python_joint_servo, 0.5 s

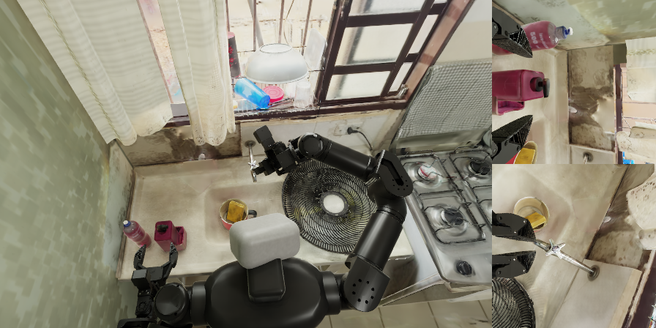R joints -106 -39 85 -101 -151 53 -61, 494 -41 277, 44 25 -86, 50 -86 0, 14. L joints 87 17 32 -149 37 -15 1, 259 367 181, 98 2 -21, 1 -100 0, 92. Camera -116 37 1213, 56 -2 -83, -7 -100 -2
right.servo_j([-1.849, -0.684, 1.489, -1.755, -2.627, 0.927, -1.060])
right.gripper.move(0.014)
left.servo_j([1.522, 0.293, 0.558, -2.606, 0.638, -0.260, 0.012])
left.gripper.move(0.092)

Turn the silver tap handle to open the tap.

right.servo_j([-1.797, -0.650, 1.499, -1.725, -2.540, 0.908, -1.013])
right.gripper.move(0.000)
